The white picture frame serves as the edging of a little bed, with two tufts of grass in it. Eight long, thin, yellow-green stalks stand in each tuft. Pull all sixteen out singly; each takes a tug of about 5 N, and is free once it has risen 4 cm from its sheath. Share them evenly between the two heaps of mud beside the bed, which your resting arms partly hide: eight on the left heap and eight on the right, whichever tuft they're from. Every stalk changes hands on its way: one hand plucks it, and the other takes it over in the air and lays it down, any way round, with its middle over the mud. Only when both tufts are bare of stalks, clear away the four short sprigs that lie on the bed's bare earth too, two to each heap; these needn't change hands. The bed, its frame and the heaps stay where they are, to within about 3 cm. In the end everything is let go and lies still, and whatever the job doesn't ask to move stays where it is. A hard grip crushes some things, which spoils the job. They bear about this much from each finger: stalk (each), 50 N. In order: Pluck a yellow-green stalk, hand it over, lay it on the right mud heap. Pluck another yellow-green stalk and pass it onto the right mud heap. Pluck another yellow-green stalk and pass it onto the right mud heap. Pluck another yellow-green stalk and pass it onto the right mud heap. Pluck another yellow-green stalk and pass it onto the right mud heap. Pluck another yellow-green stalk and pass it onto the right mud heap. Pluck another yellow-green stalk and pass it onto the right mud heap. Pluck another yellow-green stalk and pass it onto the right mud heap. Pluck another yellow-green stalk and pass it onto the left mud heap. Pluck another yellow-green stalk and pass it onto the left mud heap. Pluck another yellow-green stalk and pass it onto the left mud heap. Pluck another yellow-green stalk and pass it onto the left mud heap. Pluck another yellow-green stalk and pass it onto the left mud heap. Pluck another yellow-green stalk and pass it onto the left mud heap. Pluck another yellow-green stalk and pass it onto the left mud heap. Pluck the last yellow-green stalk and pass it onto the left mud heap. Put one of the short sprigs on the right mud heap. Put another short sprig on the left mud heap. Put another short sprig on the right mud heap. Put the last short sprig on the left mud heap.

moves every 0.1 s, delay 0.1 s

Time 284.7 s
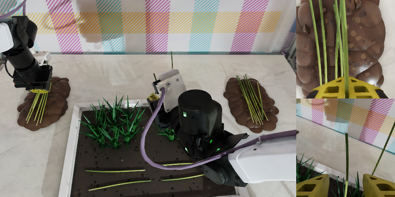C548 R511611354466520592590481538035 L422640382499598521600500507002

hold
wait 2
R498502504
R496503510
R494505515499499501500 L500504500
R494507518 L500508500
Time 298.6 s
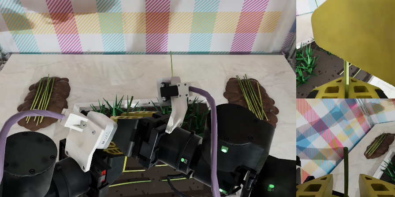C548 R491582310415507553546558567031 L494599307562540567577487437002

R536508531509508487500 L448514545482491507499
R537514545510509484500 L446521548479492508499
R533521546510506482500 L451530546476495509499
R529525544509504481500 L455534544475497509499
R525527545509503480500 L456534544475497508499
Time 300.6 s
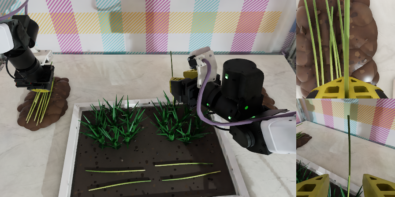C548 R522605364445522581583502556035 L424638382498596526600501504002

R499493503 L497509488493496498499
L497509489493497499499
L498508491494498499499
L498506494496498499499
L498503496
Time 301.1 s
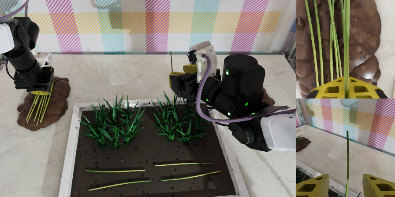C548 R522603365445520581583501556035 L424639379498598521600500506002

hold
hold
hold
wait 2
R496501504
R494502509
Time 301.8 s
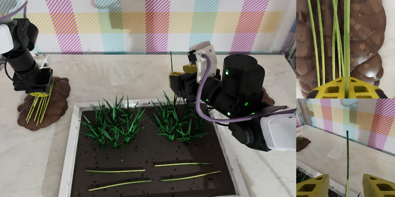C548 R521603365445520581583501556035 L423640379498598520600500508002

R491503514499500501500 L501504501
R491503516 L501507501
R491502516 L501512501
R491503515 L501517499
R492503512 L501519499
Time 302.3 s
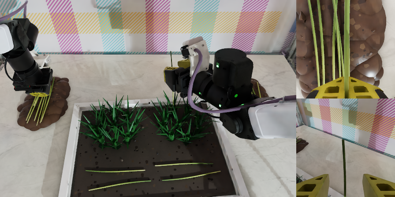C548 R518604371445520581583501556035 L423640378498598520600500508002

R493503510 L501520500
R495502505 L501516502
R496501501 L501512502
R498501499 L501509502
R498501499 L501508501
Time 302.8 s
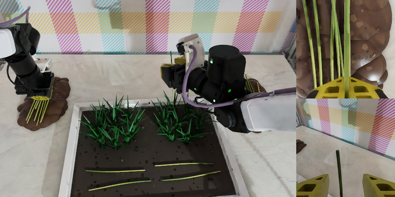C548 R517605375445520581583501556035 L423643378498598519600500508002

R498501499 L501508501
R498501499 L501508501
R498501499 L501506501
L501503502
L500502502
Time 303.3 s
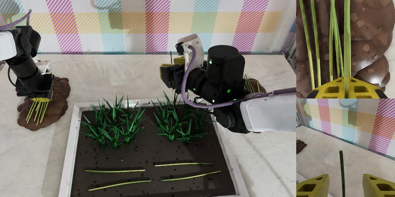C548 R516605375445520581583501556035 L423645378498598519600500508002

hold
L501502499
L501502498
L501502498
L500501498
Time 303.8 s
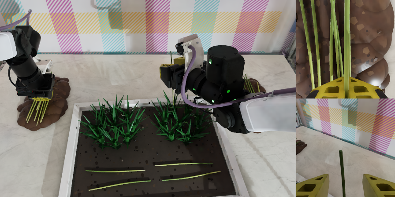C548 R516605375445520581583501556035 L423645379498598520600500508002

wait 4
R500500500500500500491
R500500500500500500491
R500500500500500500482
R500500500500500500482
R500500500500500500486
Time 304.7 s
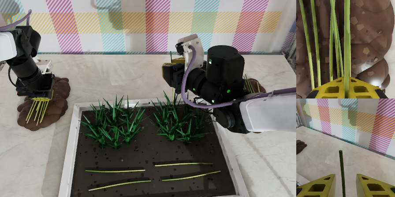C548 R516605375445520581583502556016 L423645379498598520600500508002

R500500500500500500494
hold
hold
hold
hold
R499500499500499500490 L500501499500500500519
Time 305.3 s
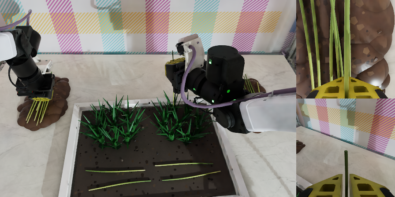C548 R517605375447520582584501554005 L423645379498598520600500508002

L500501499500500500519
L500501499500500500514
L494500499
L494500499
L494500499
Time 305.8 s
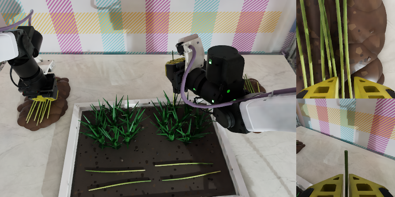C548 R517605375447520582584501554004 L425645379501598520600498507018

R498481500505499503497 L495486498503501500500
R498463501511499506497 L496471498506504499500
R496441503515499508497 L505449486513509496500
R495420505518499509497 L515428475518514492500
R493400508518499509497 L533418464525517490522
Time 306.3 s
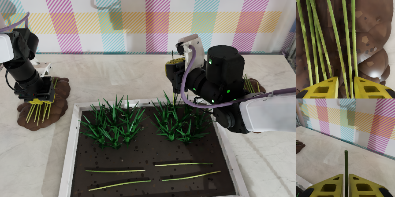C548 R516604376446520582584501555004 L423643370502598519600497504018

R492384510517500509497 L549416463532520488522
R491381498514499510497 L557427460533520487511
R491398483507497508497 L563436461533521486500
R490447459495495507497 L565439463533522486500
R486484446486493507497 L564439461533521486500
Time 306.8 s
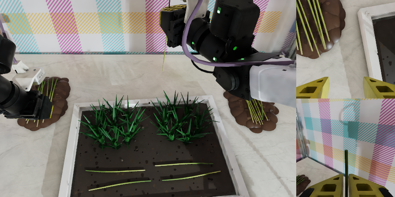C548 R511564376442496582582502558004 L438625343517590540598488485038

R483510434481491508497 L563436458534521485500
R483522428479490509497 L562435455533520485500
R485530425479490511497 L561437452531519484500
R485531424479491513497 L560438450529517483500
R486532423479491514497 L557441447528516483500
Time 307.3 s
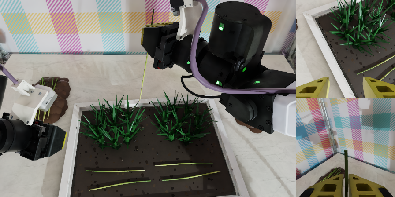C548 R499569346427504568567525570003 L460611319539572557589486456038

R486528425481493516497 L553441445527513483500
R490522431483495517497 L547443448525510483500
R491517437485496518497 L541443453523506482500
R497509454488499516497 L528449469519500483500
R502503468491502514497 L519453481515496483500
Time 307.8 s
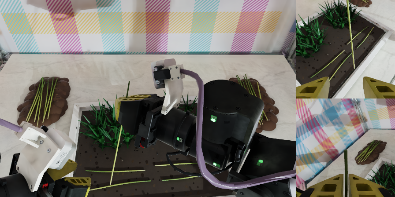C548 R489582316415509553550549572003 L479601293561555557571493430038

R508495487495505511497 L507458498511492483500
R512492498498507508497 L503462504507492483500
R513490504500507506497 L503466506504494484500
R513492504501506504497 L504468503503497485500
R513495503501505502497 L506469501502499485500
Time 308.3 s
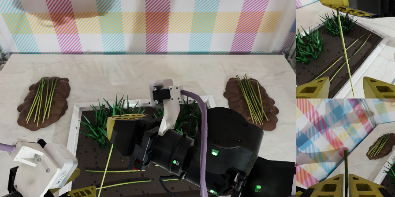C548 R488583310414504551544558568003 L481598291559547565575498433038

R512497502501505501497 L507470499502501485500
R510497502501504501497 L506472499502501487500
R506499502501503500497 L505476499502501489500
R503502502 L504482499501501493500
R501502501 L503487498501501495500
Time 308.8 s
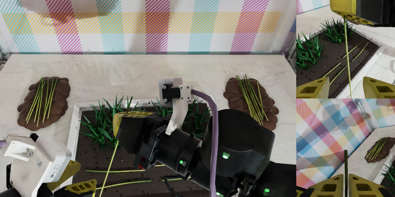C548 R491581311417502555546559567003 L482592291563540566575491434038

L502491499
L501495499
L500497500
hold
hold
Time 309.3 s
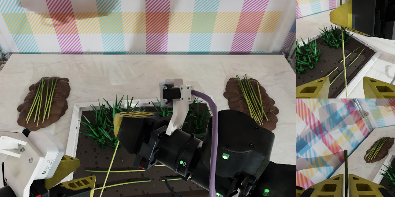C548 R491582311417502555546559567003 L482590291565538566574489434038

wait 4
L500502500
hold
hold
hold
L508506509499500500500
L515511519498499499500
L524516526498499498500
L530520526498502498500
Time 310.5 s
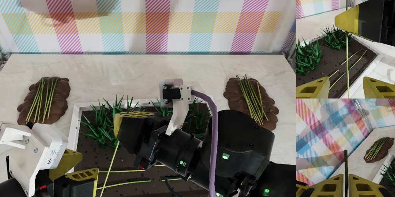C548 R491582311417503555546558567003 L484590295562537569577487437038

L531522520499505498500
L528518516500506498500
L524512512501506498500
L520511510501505498500
L512508505502504498500
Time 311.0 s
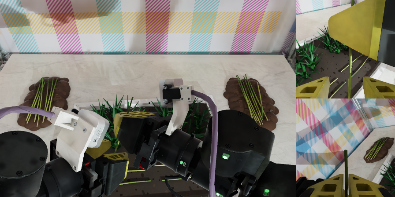C548 R491582311417503555546558567003 L493596305562540568577486438038

L507508502502504499500
L503509499501503501500
L502511499500503502500
L501512499500502502500
L501512499500502502500
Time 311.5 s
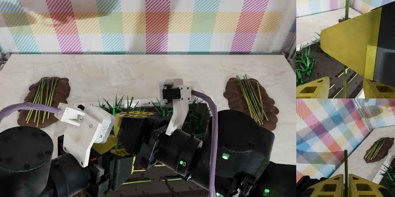C548 R491582311417503555546558567003 L495595306564537567576484436038

L500511499
L500507499
L500503500
hold
hold
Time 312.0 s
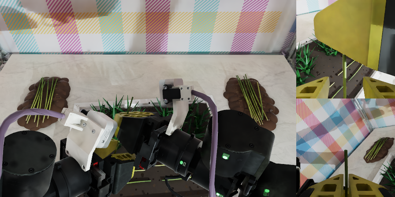C548 R491582311417503555546558567003 L495598305565538566575486435039

L500501500500500501491
L500501500500500501491
L500501500500500500482
L500500500500500500482
L500500500500500500483
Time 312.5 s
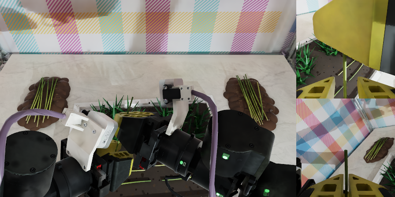C548 R491582311417503555546558567003 L496599305565538566575486435022

L499500500500500500488
L499499500500500500494
L500499499
hold
hold
L500500499500500500496
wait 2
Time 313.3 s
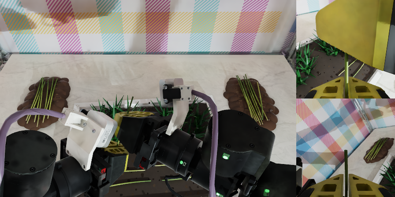C548 R491581311417502556546558567003 L495598306564538566575486436004

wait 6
R500501500499500500516
R500501500499500500516
R500501500499500500512
hold
hold
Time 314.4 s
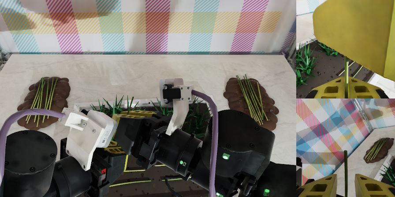C548 R491581311417502556546558567018 L495598306564538566575486435003

hold
R505502496500497495510 L487501509496498502498
R511503493500494490510 L474502519492495503498
R520510491501487481505 L457509538487491506498
R526517492503482474500 L449512548483490508498
R526528494503478468500 L449514554480491508498
R523533491503474466500 L454521553478494509498
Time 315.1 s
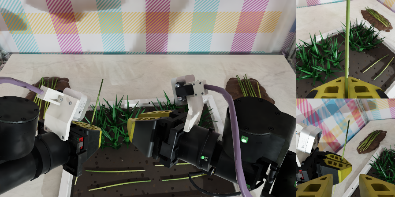C548 R500586312415520549552548571027 L475602324546552572588484455003

R523536489503471465500 L458525552477496508498
R525538487502470465500 L458528551476496508498
R525539487501469465500 L456522553478495507498
R526543488500469464500 L454520556479494507498
R529544488500470465500 L452523557479492508498
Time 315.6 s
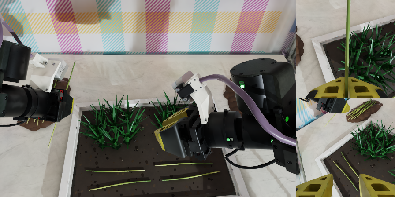C548 R510597313420551530548526584027 L455613347529575560595484473003

R532542487500470465500 L450527555478491508498
R532540488500470466500 L448530553476490509498
R533539490499471466500 L445533552475488510498
R533541492500473465500 L448543543474487511498
R533542494500474464500 L453553532472486511498
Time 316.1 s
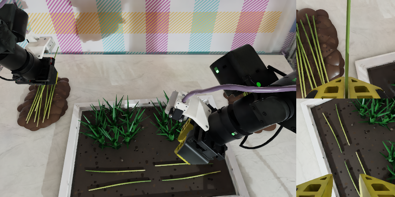C548 R521614313445583508524507597027 L433623380511589544599490494003

R530542495501475464500 L468556510473487509498
R527542496501475463500 L479553495476488508498
R521540495501476465500 L488536483481491505498
R519538496500477466500 L492519485487493503498
R517530498500482472500 L495510490492495502498
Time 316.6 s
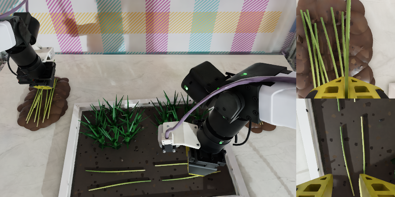C548 R528631312481598501498499600027 L425638384501597525600498504003

R514523499500486476500 L496508493494496501498
R512512499499491484500 L497509493494496501498
R510505498498494489500 L497509493494496501498
R508502497497496492500 L498510494494497501498
R507501496496497493500 L499510494495498500498
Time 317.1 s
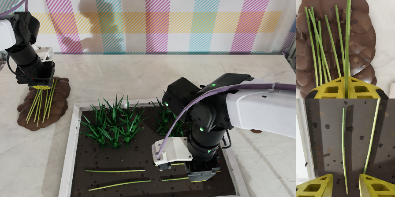C548 R531636313496600503488496599027 L424638384499597524600499506003

R506501495496497494500 L500507495496499500498
R506502494495497494500 L500502497
R506503493495498495500
R505502493496499496500 L500499502
R504501495497499498500
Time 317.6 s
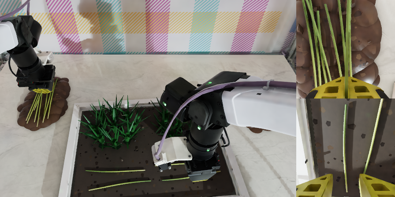C548 R531637313499600501486499599027 L424640382499598519600500508003

R502500498
R500500500
hold
hold
hold
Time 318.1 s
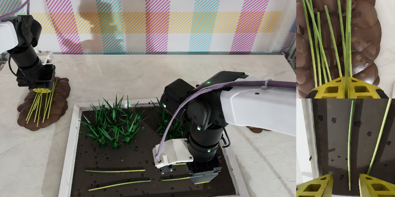C548 R532637312501600499485501599027 L424640383499598520600500508003

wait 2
R499506501 L500503500
R499512502 L500507500
R499519503 L500512500
R498525503501501500500 L500516499
R499525502 L500519499
R499523502 L500520499
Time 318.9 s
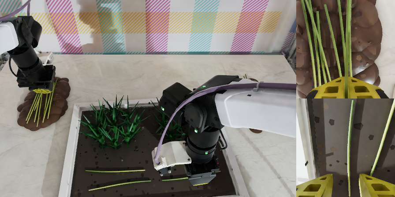C548 R532641312502600498485503599027 L424641382499598519600500508003

R499517503503501502500 L500516500
R498515502503501502500 L500511501
R499514501 L500509501
R499514501 L500508501
R500515501 L500508500
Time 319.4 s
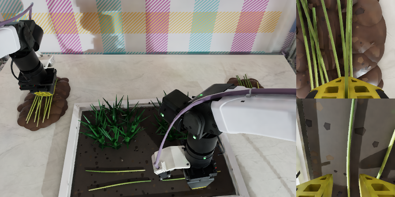C548 R532645312502600499485502599027 L424643382499598519600500508003

R500517500 L500508500
R500514500 L500507500
R500511500 L500503501
R500510500
R500510500
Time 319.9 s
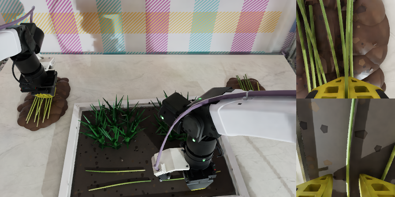C548 R532647312502600498485502599027 L424645382499598519600500508003

R500510500
R500510500
R500510500
R500510500
R500510500
R500510500
R500510500
R500510500
R500510500
R500506500501501501491
R500503500501501501491
R500503500501501501484
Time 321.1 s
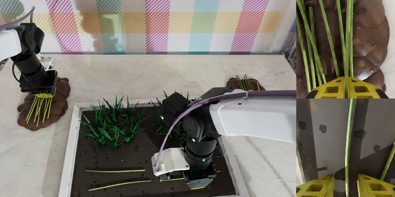C548 R532647312502600499485501599019 L424645383499598520600500508003

R500503500501501501486
R500503500501501501493
R501503500
R501503500
R500503500
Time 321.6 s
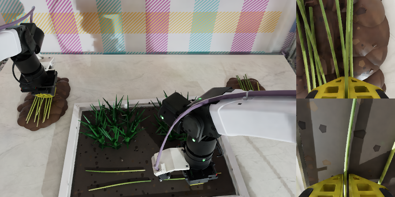C548 R532647312502600499485501599004 L424645383499598519600500508003

R500503500501501500496 L500500499500500500518
R500503500 L500500499500500500518
R501503500 L500500499500500500514
R500503499 L495500499
R501503499 L495500499
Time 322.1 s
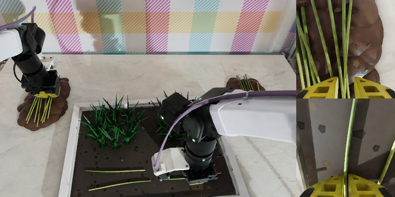C548 R532647313502600499485501599003 L426645383501598520600498507018

R501503499 L495500499
R501492498 L496486498500504502500
R501481498 L497472497499509503500
R506460498500504501497 L507451486498519504500
R511439497500508501497 L518431476498528504500
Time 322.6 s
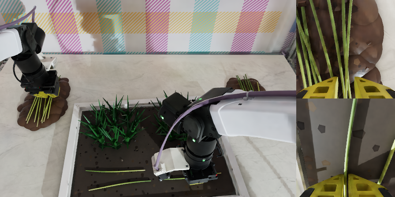C548 R532646312502600499485501599003 L425644382500598518600500503019

R526432495501518501497 L539429459498533502509
R543436492501528501497 L554428447499535501509
R556452499498535499497 L567436437500536500506
R557462509496538499497 L569451432498536500500
R551469529497539499497 L565466431497535501500
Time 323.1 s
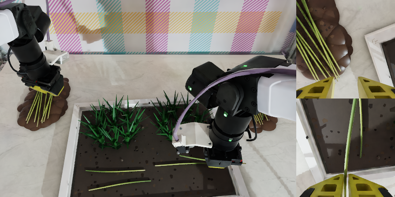C548 R545627316500600502518498598003 L441624363501599514593504463027

R545470544499538501498 L561474432496533501500
R542477554498537501498 L560478432497532501500
R541485557497537501498 L560480432497532500500
R540493556496537501498 L560484431497531500500
R539497556497537502498 L559489431497531500500
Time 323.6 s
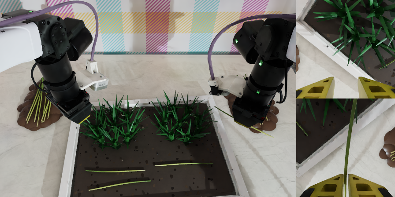C548 R562620339500600505561496580003 L463621339501600508572505431027

R539504556497538502498 L557496430497531500500
R539510556497539502498 L554501431496531500500
R536518553497539503498 L545515444496530499500
R534523550497539503497 L537528457497530499500
R527529538497538503498 L525530476498524497500
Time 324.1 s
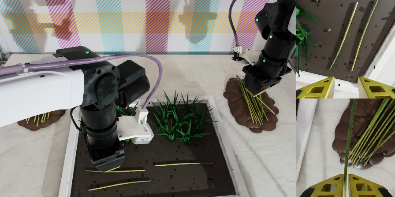C548 R578626367501600505591497542003 L483628313497600500537501407027

R521533528498537503498 L521528491500520495500
R512531513498530503498 L518516500501513494500
R506527511500524502498 L517508500500509495500
R503515511502516501498 L516500499500506495500
R502511507501510501498 L514498498499505496500
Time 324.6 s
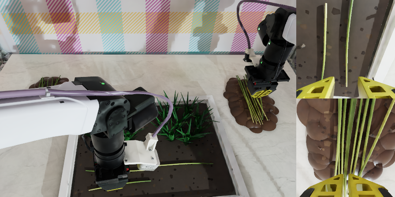C548 R584638376501600503600499504003 L486637309497600500522501402027

R502509504500506501498 L513498497499504496500
R502508503500504501498 L512497496499504497500
R502507502499503501498 L511497497499503497500
R502507501 L509497498499502497500
R502505501 L507496500499501497500
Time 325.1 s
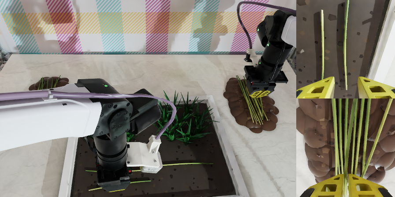C548 R585639377501600503600499500003 L487637308497600500518501402027

R501502502 L506496501500500497500
R500499502 L505496501
R499497503 L503498500
R499497503 L502498500
R499497503
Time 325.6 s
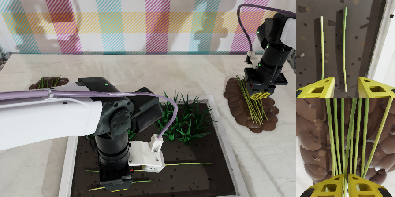C548 R585641377501600502600499499003 L489636309500600500518500402027

R499497502
R499498501
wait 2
R500503500 L499506502
R500507500 L498512503
R500512500 L498519504
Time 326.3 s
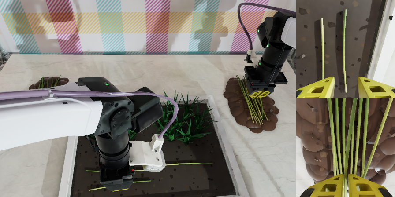C548 R585640378500600503600500499003 L489636309501600501518500402027

R500516498 L495527502
R500519496 L492529499498500502500
R500519495 L492527498498500503500
R500514496 L493520499
R500511496 L493517499
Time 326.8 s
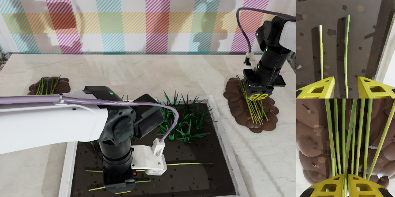C548 R585643378500600504600500499003 L490642310501600501518501402027

R500510495 L492517498
R500510494 L491518496498500502500
R500509493 L490519496497500503500
R500509493 L490519496497500503500
R500507494 L490517496498500503500
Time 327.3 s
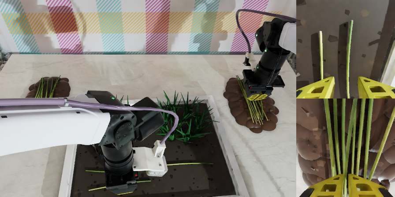C548 R585644378500600504600500499003 L491645310502600501518501402027

R500503497 L490514496498500503500
L490511496498500502500
L490510496498500503500
L489510496498500503500
L489510495497500503500
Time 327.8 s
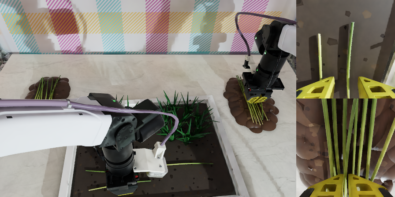C548 R585645377500600503600500499003 L491646310502600502518501402027

L490509496498500503500
L493506498
L493506498
L493506498
L493506498
L493506498
L493506498
L493506498
L493506498
L493506498
L493506498
L493504498498500502491
L493502498498500502491
